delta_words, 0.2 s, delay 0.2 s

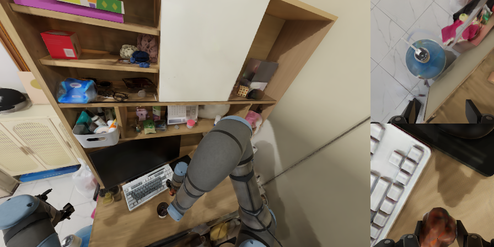R 59 907 371, -5 100 1, 90 5 -43, 45. L -439 749 134, -16 98 8, 47 0 88, 65. Camera 971, 10 61 79, 99 -15 0

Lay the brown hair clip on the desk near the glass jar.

R left 5 down 16 near 17 ccw 3 close 39 L right 0 close 1
